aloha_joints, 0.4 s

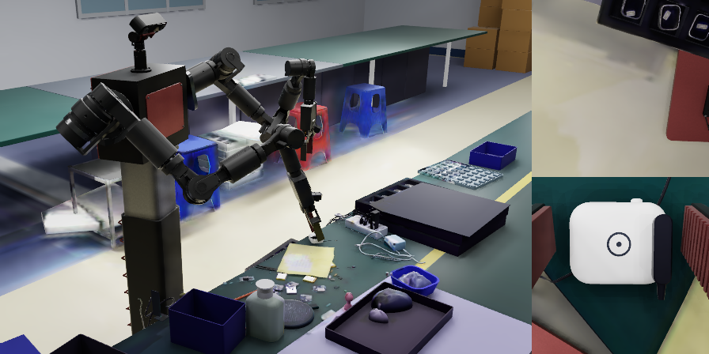R joints -41 89 75 -77 23 94 14, 547 -9 26, 29 18 -94, 54 -84 0, 59. L joints 52 71 -96 -113 -48 142 -51, 366 472 113, -2 0 -100, 3 -100 0, 86. Camera 982 -1677 843, -32 88 -34, 94 34 0
[0.902, 1.247, -1.676, -1.972, -0.836, 2.484, -0.883, 1.00, -0.707, 1.550, 1.309, -1.346, 0.407, 1.637, 0.247, 0.69]

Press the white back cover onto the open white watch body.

[0.902, 1.247, -1.676, -1.972, -0.836, 2.484, -0.883, 1.00, -0.666, 1.542, 1.328, -1.376, 0.421, 1.717, 0.253, 0.95]
